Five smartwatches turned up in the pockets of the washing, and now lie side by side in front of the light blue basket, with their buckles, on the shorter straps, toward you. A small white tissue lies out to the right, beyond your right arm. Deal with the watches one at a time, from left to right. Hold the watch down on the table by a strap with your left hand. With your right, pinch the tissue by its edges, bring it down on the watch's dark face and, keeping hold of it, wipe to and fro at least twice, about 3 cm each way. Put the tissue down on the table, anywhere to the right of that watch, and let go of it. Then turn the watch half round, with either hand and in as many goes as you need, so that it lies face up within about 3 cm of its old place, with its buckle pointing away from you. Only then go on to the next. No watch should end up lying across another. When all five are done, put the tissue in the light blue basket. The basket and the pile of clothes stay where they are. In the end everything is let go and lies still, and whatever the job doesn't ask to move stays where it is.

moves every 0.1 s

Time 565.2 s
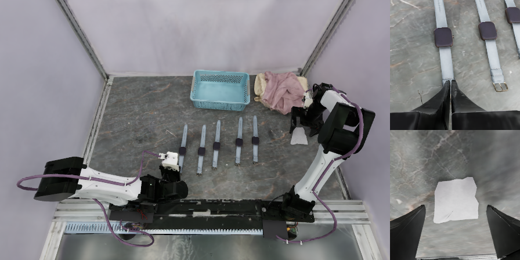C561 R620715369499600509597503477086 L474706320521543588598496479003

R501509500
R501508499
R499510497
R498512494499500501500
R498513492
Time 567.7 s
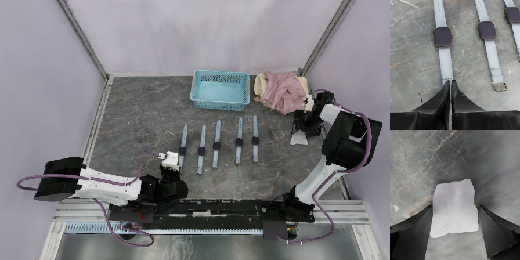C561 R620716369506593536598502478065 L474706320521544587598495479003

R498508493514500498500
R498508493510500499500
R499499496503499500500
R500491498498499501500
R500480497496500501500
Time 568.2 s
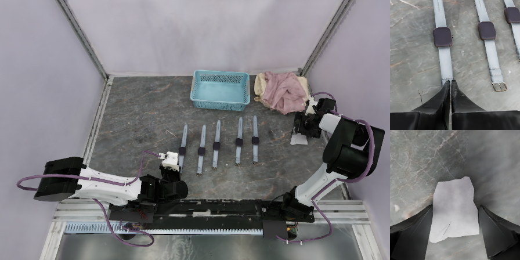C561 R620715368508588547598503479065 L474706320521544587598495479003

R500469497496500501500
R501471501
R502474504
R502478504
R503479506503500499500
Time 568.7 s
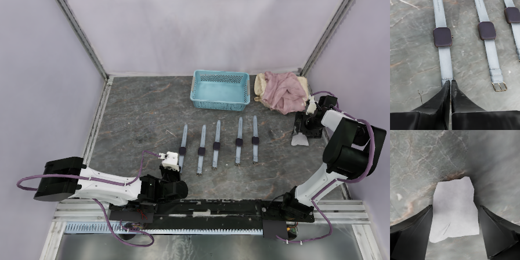C561 R619713366505591541598504479065 L474706320521544587598495479003

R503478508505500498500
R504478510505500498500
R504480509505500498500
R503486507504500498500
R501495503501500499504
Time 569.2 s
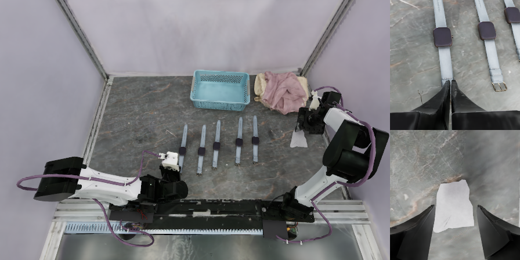C561 R620707368507589545598503479058 L474706320521544587598495479003

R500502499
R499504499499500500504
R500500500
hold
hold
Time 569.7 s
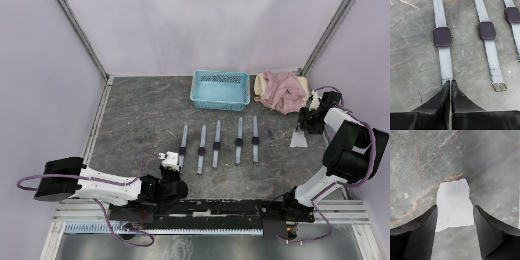C561 R620707368507589545598503479051 L474706320521544587598495479003

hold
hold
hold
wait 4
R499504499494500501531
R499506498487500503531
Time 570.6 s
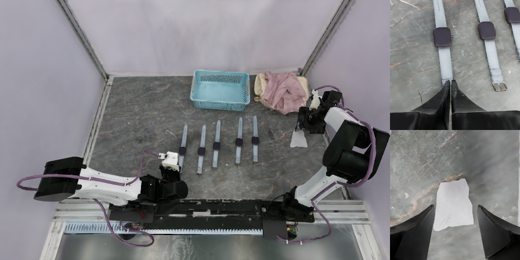C561 R621706369507590544598503479070 L474706320521544587598495479003

R498510497482500504522
R496517491477500506500
R492521483474499507500
R489520481472499507500
R488518481472499507500
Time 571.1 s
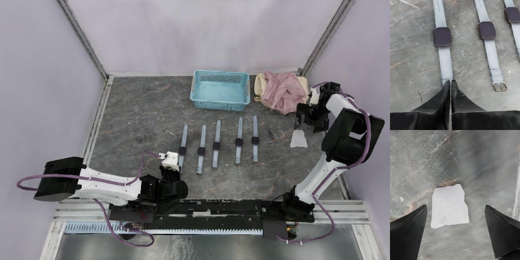C561 R623709371503597524597503478082 L474706320521544587598495479003

R487516480472499507500
R488517480478499506500
R489519480484500504500
R489519481489500503500
R491519486493500502500
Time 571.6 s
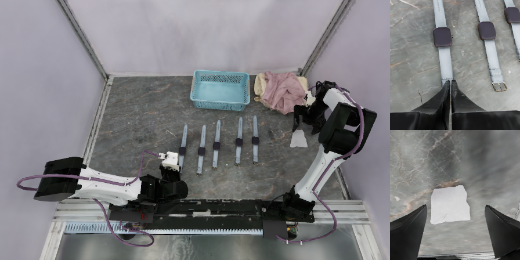C561 R622712369499600509598503478082 L474706320521544587598495479003

R491520488493500502500
R491522488493500502500
R491522488493500502500
R491522488494500502500
R491521489494500502500
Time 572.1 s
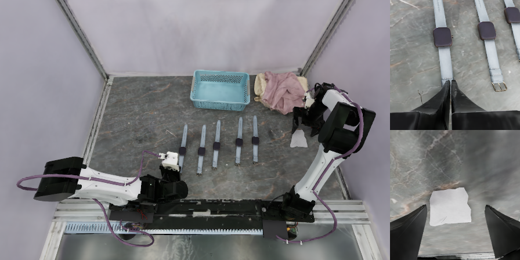C561 R621715368498600506598503478082 L474706320521544587598495479003

R491520489494500502500
R491518490495500502500
R491516490495500502500
R492515490495500501495
R492513491495500501495
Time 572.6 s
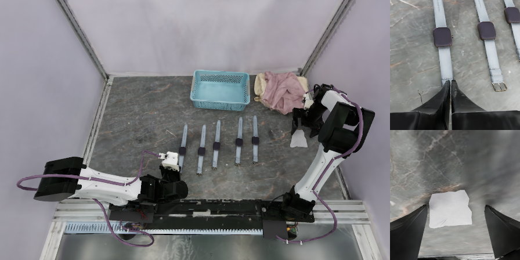C561 R621716368498600506598503478079 L474706320521544587598495479003

R492513491495500501494
R491513491495500502494
R492512492496500502495
R495509494497501501494
R496508494497501501494
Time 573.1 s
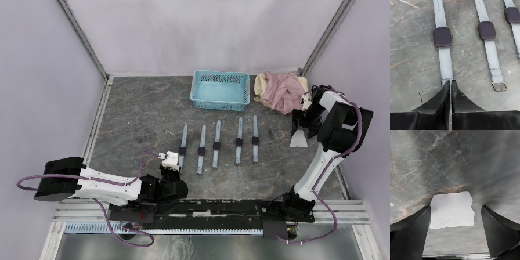C561 R620717367498600504598503479070 L474706320521544587598495479003

R496508495498501502494
R497508495498501502494
R498508495498501501494
R498508495498501501494
R498508495498501501494
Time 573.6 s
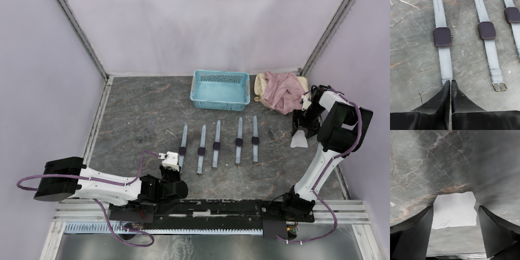C561 R620718367498600503598503479063 L474706320521544587598495479003

R498508495498501501495
R498508495498501502495
R498499496499501501507
R499491497
R499491497
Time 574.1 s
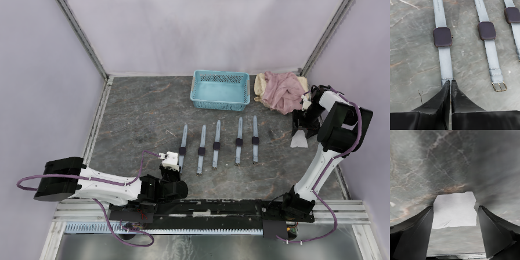C561 R620717367498600503598503479063 L474706320521544587598495479003

R499492498
R499492499
R500492500
R490492495500494500500
R480492491500486500500
R471492488500480500500
R467492487501475500500
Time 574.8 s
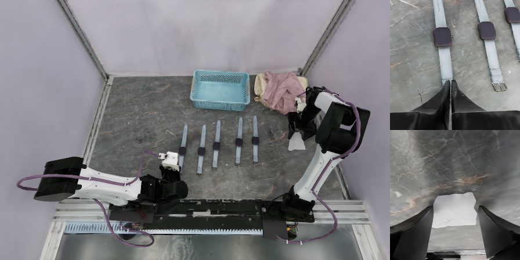C561 R613718363497600499599503489063 L474706320521544587598495479003

R469492490503474500500
R471492491504473500500
R472492493505473500500
R472491495505473500500
R471491495506473501500
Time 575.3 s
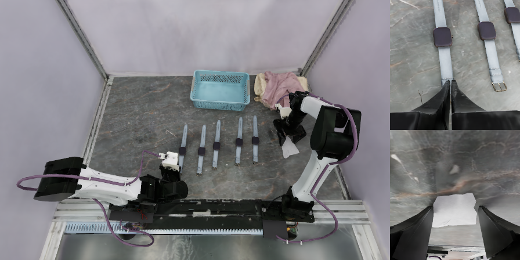C561 R600718356498600496598503520063 L474706320521544587598495479003

R471491496506474501500
R470491495506474502500
R470491496506474502500
R479491499506481502500
R489491503505464502500
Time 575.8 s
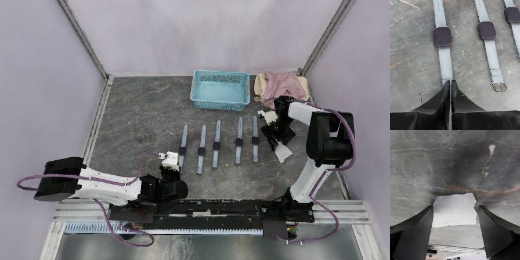C561 R589718351498600496588503548063 L474706320521544587598495479003

R498491507505447502500
R500492507504429502500
R499491508504419502500
R499491510504414502500
R499491511503412502500
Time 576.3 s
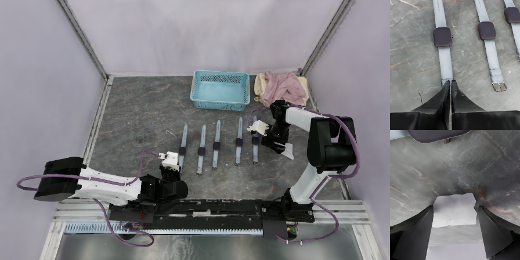C561 R588717349500600494528506596063 L474706320521544587598495479003

R498495511504434502500
R497498512504457502500
R496499511504477502500
R496497510504487502500
R496497506503492502524
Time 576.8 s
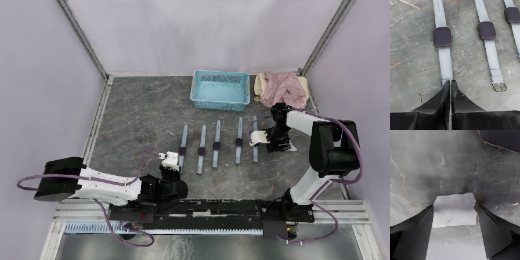C561 R588718351501600495485505599065 L474706320521544587598495479003

R496497504502494502524
R496497503502496502518
R496497502501497502500
R496497501501497502500
R497497501501498502500
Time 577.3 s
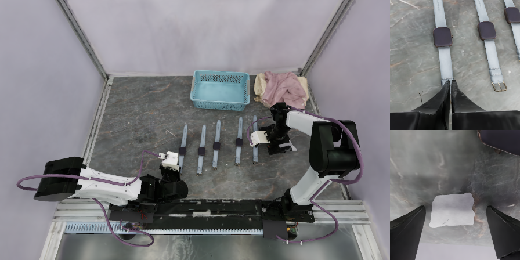C561 R588718351501600496481504598086 L474706320521544587598495479003

R497497501
R499485500
R500473500
R500475499500524501500
R501481500500548501500
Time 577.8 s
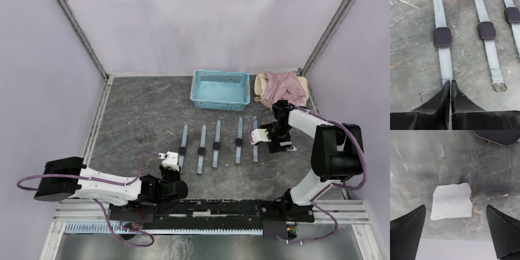C561 R587712352499600499487501599086 L474706320521544587598495479003

R501491500499569502500
R501498496497581502500
R501503494496587503500
R501503494496590503500
R503502495497593502500
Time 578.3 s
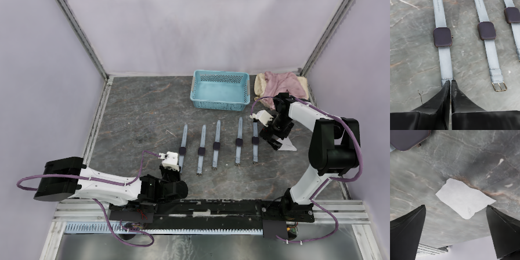C561 R587710354496600502567502574086 L474706320521544587598495479003

R503501497497593502500
R501501498498593502500
R500501499498593502500
R500501501498593502500
R500501503498592502500
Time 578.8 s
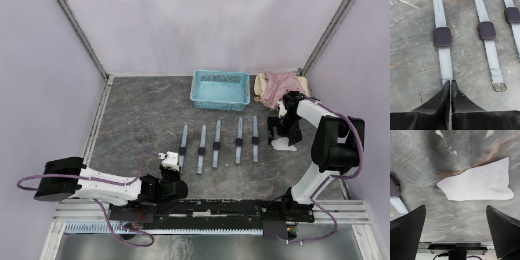C561 R589710353496600505598505479086 L474706320521544587598495479003

R500501504498592502500
R501501503498592501500
R504501502498576501500
R507499505499559500500
R511498509500545500500
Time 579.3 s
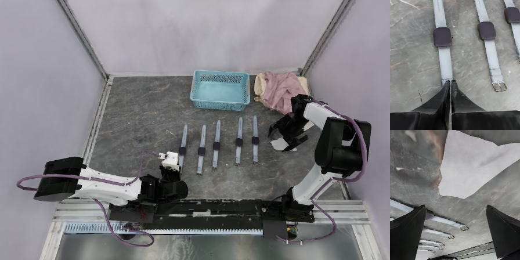C561 R589711352498600505547505412086 L474706320521544587598495479003

R512500507499538500500
R511500505499528500500
R509500503499519499500
R507501501499512499500
R506501500499508498500
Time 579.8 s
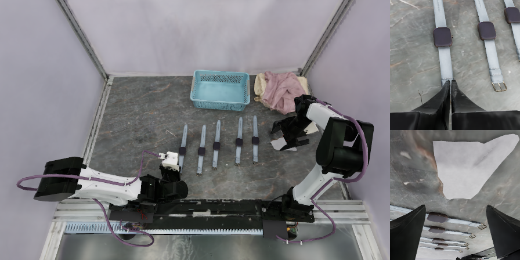C561 R591711353498600505525505403086 L474706320521544587598495479003

R507501500499507498500
R507501500499506498500
R507501499499505498500
R506501499499503498500
R505501499
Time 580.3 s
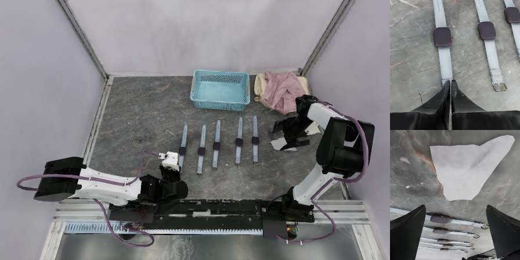C561 R592711353498600505520505402086 L474706320521544587598495479003

R503501499
R502500499
hold
hold
hold
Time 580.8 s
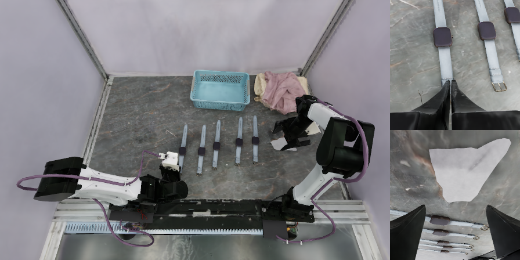C561 R592711353500600504520504402086 L474706320521544587598495479003

hold
R504504497500504500500 L501510500
R508507495499508500500 L501519501
R507511495499508500500 L501523501
R505513499501506500500 L499522500
R501514503502503500500 L501513500
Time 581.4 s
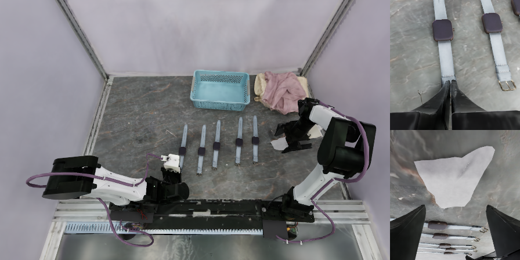C561 R594713351500600502514502401086 L475712320521544587598497479003

R500515505 L502509501
R500514506 L498510499
R500514505 L495512498499501502500
R500515503 L494510498
R500515501499501500500 L494509498498500503500
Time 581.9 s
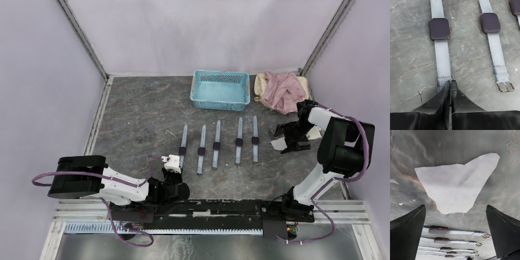C561 R595716351500600504513504401086 L476713320522543588598494479003

R500514500 L494509498498500503500
R500513499498500500500 L494509498498501503500
R500511499 L494508498498501503500
R500510500 L494508498498501503500
R500509500499500500494 L494508498498501503500
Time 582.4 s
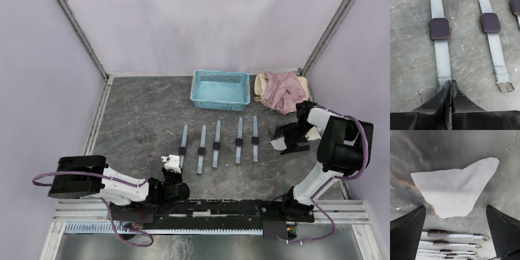C561 R595717351500600502513502401085 L476713320522543588598494479003

R500508500499500500494 L494508498498501503500
R500508500500500500488 L494508498498501503500
R500508500500500500488 L494508498498501503500
R500507500500500500488 L494508498498501504500
R500506499499500500488 L494508497498501504500
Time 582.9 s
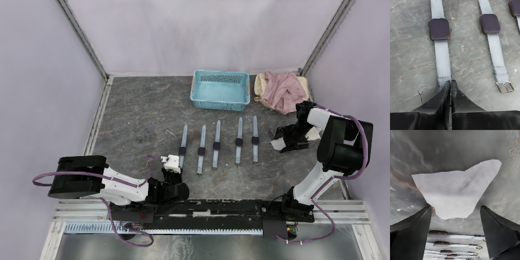C561 R595718351500600503513503401067 L476713320522542588598493479003

R500506498498500500488 L494508497498501504500
R500506498498500500488 L494508497498501504500
R500506498498500500488 L494508498498501504500
R500506498498500500494 L494508498498501504500
R500506498498500500494 L494508497498501504500
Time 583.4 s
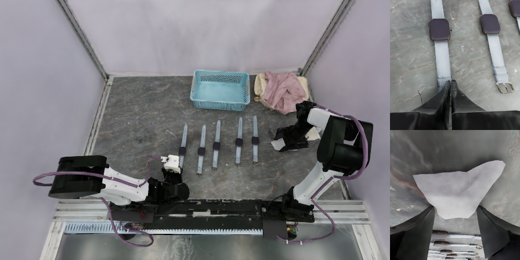C561 R595718351500600503513503401059 L476713320522542588598493479003

R500505498499500493494 L494508497498501504500
R499504498500500486504 L494508497498501504500
R500504498501501479500 L494508497498501504500
R501503498502501474500 L494508497498501505500
R501503498502501473500 L494508498498501505500
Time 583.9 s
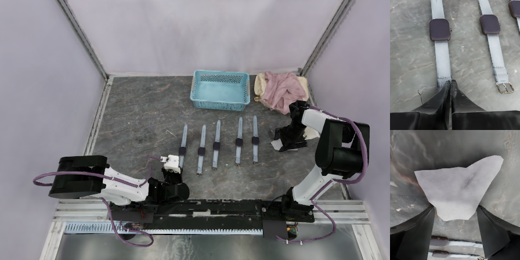C561 R595717351517598505513503401059 L476713320522542588598493480003

R501503498503501473500 L493508498498501505500
R500503498503502474500 L493508497498501505500
R500503499503502474500 L494508497498502505500
R500503499503502475500 L494508497498502505500
R500502499503502476500 L493508497498501505500
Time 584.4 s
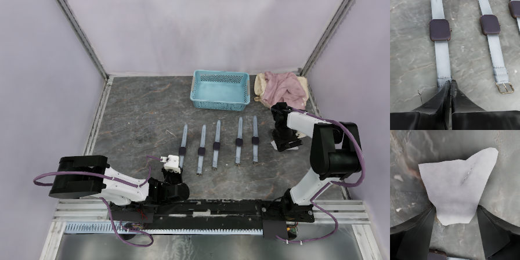C561 R594715351548587509516502401059 L476713320522542588598493480003

R500502499503503480500 L494508497497502504500
R500503499502503484500 L494508497497502505500
R500500499502503491500 L493508497498501505500
R500498499502502495500 L494508497498502505500
R500495500501502498500 L494508497498502505500
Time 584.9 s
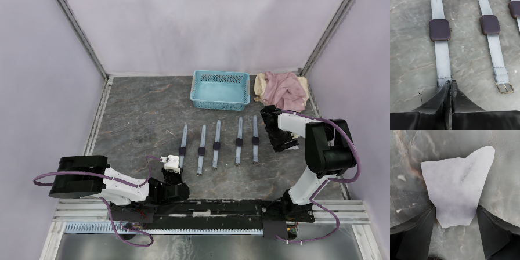C561 R594714351561579510515502401059 L476713320522542588598493480003

R500492502502501498500 L494508497498501505500
R500490502 L494507497498501505500
R500490502 L494507497498501504500
R500490502 L494507498498501504500
R500490502 L494507498498501504500
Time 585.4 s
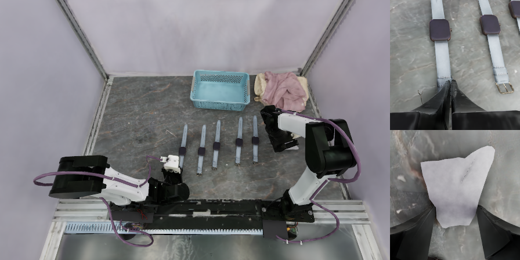C561 R594714351561578510514502401059 L476713320522542588598492480003

R500490502 L495507498498501504500
R500490502 L494507497498501504500
R500491504 L494507497498501504500
R499492505 L494507497498501504500
R500493505 L495507497498501504500
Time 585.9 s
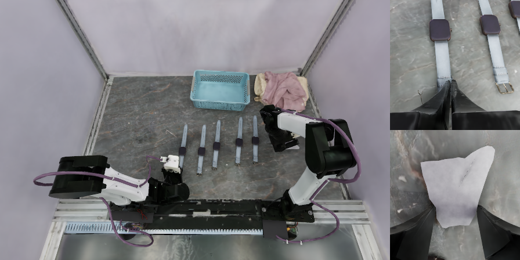C561 R594713351563577510514502401059 L476713320522542588598492480003

R500496503 L495507498498501504500
R500498501 L495506498498501504500
L495507498498501504500
L495507497498502504500
L495507497498502504500
R500487500 L494507497498501504500
R500474499 L494507497498501505500
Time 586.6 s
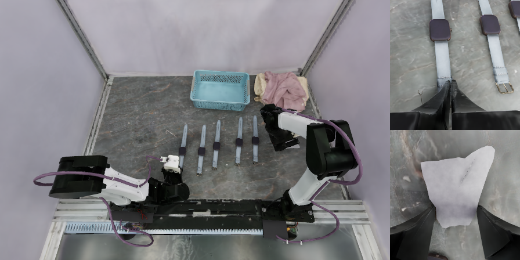C561 R594711352563577511514503401059 L476713320522542588598492480003

R489471499496494502500 L494507497498501505500
R478476497491487504500 L495507498498501504500
R468488493485481506500 L495507498498501504500
R463496489481478507500 L495507497498501504500
R461501488480476509500 L494507497498501504500
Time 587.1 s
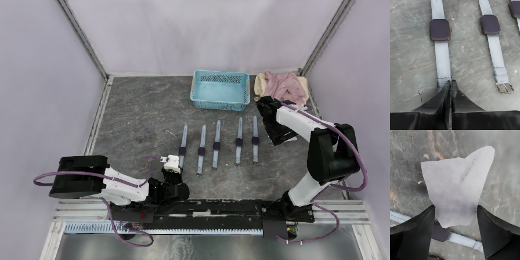C561 R586700354558579517530499405059 L476713320522542588598492480003

R460505488479476509500 L494507497498501504500
R459510487479475509500 L495507498498501504500
R458512488479475509500 L495507498498501504500
R458512488480474509500 L495507497498501504500
R458511489481474509500 L494507497498501504500
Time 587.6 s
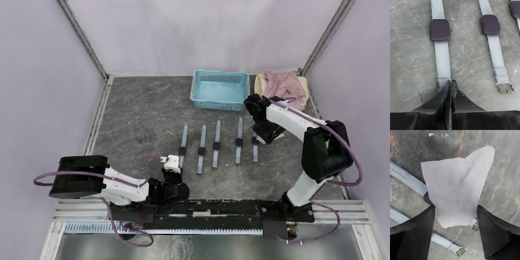C561 R571700353547586519556487418059 L476713320522542588598492480003

R457511490482473509500 L494507497498501504500
R457511490483473509500 L495507498498501504500
R457512490484473509500 L495507498498501504500
R457511490484473508500 L495507497498501504500
R457511490485472508500 L494507497498501504500
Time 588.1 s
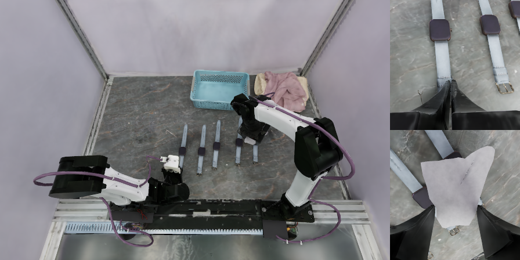C561 R556701353534592520580483442059 L476713320522542588598492480003

R457510491485472508500 L494507497498501504500
R457510490486472508500 L495507498498501504500
R457510491487472508500 L495507498498501504500
R457510490488471508500 L495507497498501504500
R457511490488471508500 L494507497498501504500
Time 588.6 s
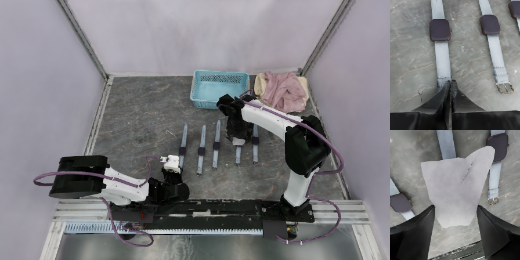C561 R540701352521596520595485473059 L476713320522542588598492480003

R456510491489471508500 L494507497498501504500
R455510493490471508500 L495507498498501504500
R455511492491470508500 L495507498498501504500
R455511492492470508500 L495507497498501504500
R455511493493470508500 L494507497498502504500
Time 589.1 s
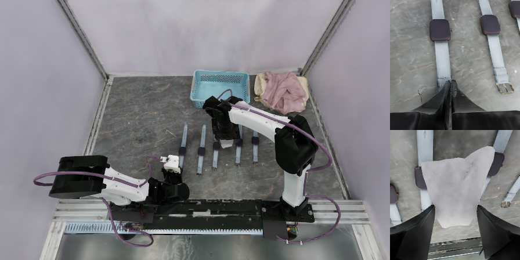C561 R525701349510598519599489507059 L476713320522542588598492480003

R454510494494470509500 L494507497498501504500
R453510495495470509500 L495507497498501504500
R452510495496470509500 L494507497498501504500
R451510496497470509500 L495506498498501504500
R451511496498470509500 L495506498498501504500
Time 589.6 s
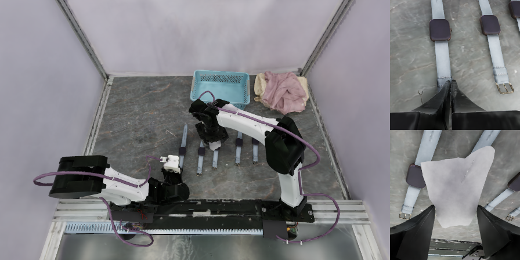C561 R510701347498598518592495539059 L476713320522542588598492480003

R451512496498470510500 L495506498498501504500
R451513496499470510500 L495506497498502504500
R462513498498477508500 L495506497498502504500
R464514498499478508500 L495506497498501504500
R466515499499480508500 L495506497498501504500
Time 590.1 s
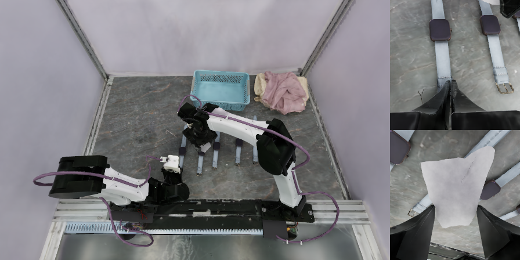C561 R499702345488598517578498563059 L476713320522542588598492480003

R466515499500480508500 L495506498498501504500
R470514499499484507500 L495506498498501504500
R472513499499486507500 L495506498498502504500
R474513500499487507500 L495506498498502504500
R475513500499488507500 L495506498498502504500
